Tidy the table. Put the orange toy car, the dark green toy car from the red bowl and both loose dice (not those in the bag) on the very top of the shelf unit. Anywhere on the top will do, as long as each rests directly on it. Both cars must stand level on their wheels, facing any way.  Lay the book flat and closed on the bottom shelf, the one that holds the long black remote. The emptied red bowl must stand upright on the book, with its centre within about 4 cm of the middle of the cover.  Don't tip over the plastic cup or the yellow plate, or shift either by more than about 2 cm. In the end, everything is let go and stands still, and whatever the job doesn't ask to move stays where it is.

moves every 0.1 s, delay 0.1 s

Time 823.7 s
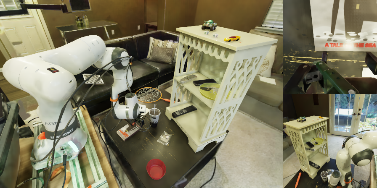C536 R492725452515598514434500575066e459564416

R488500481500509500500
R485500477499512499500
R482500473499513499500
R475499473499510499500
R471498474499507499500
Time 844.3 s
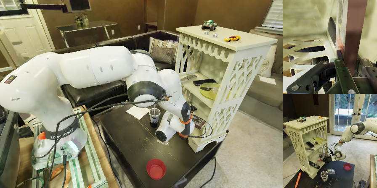C536 R576688435556535575480594472019e500559356

R533534510
R522528504
R516520501
R513512500
R511506499
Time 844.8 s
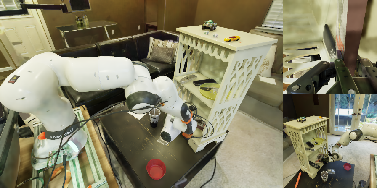C536 R584696439557535574479594472019e497572362

R510503500
R508501501
R505500501
R502500501
hold
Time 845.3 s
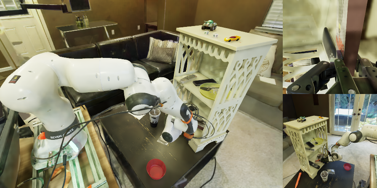C536 R586696439557534574479594473019e496574363

hold
R500501498
hold
hold
hold
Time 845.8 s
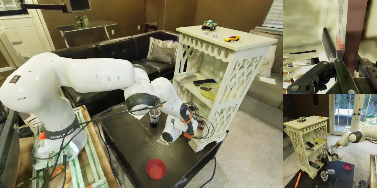C536 R586697439557535574479594472019e496575364

hold
R500499500501500500514
R500499499501500500514
R500498500501500500514
R500499499501500500506
R499499499
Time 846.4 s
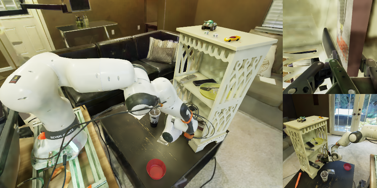C536 R586697439557535574479594472033e496575364

Re500496505
R493499492e503490501
R487499485
R481499478
R477497474
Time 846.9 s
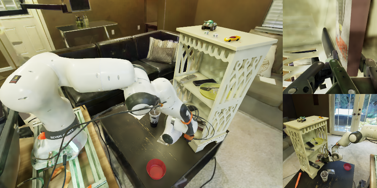C536 R585698437557534575479594473032e496574363

R470488469497499502500
R462481466494497503500
R451476462487491507500
R441473458480484511500
R436476456474479514500
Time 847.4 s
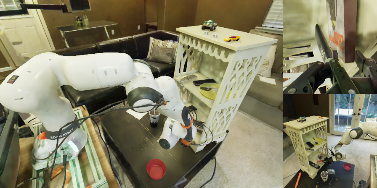C536 R576698426552540575476592468032e499565359

R436480455471478517500
R439484458469478517500
R441489462468477516500
R444493466467477514500
R447496467466478512500
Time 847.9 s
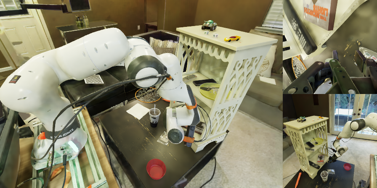C536 R559695411522571567475570433032e499544362

R451498467466478509500
R453499467466478507500
R455499465466478504500
R456499464466477501500
R456500463467477498500
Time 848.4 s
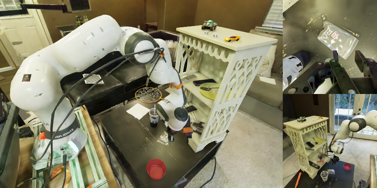C536 R544697400498594534494534406032e492536380

R456500462468476496500
R454501459469475494500
R453503456470474492500
R451507451471473490500
R449510448473473489500
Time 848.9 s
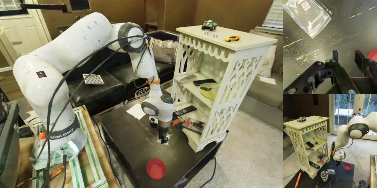C536 R529699389500600496525496403032e480536398

R453510450478475490500
R457510454483479492500
R464507461489485496500
R471505466494490499500e531510469
R483501477497494500500
